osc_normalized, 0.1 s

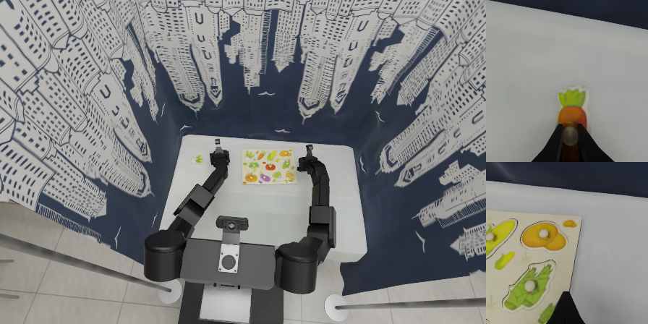R 599 -298 70, 66 34 -67, 30 -94 -18, 0. L 630 142 16, 70 18 -69, 25 -97 0, 11. Camera -126 -38 1294, 49 3 -87, 8 -100 1

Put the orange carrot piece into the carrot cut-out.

[0.000, 0.000, 0.000, 0.000, 0.000, 0.000, 1.00, 0.004, -0.001, 0.017, 0.003, -0.008, -0.001, 0.92]
